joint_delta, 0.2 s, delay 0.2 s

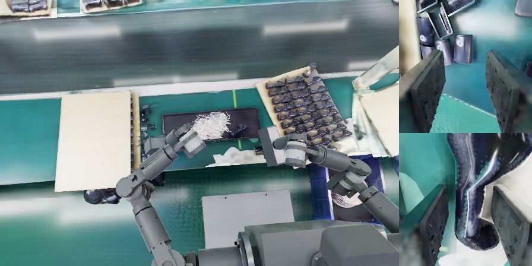R joints 155 -112 23 62 50 -93 -26, 384 2 17, 10 19 -98, -98 -16 -13, 31. L joints 18 63 -16 -87 -61 119 -59, 399 454 48, -5 42 -91, 10 -90 -42, 28. Camera 168 293 1139, 27 -2 -96, -8 -100 0

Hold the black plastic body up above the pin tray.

R500500501500499501499469 L500500500500500500500499
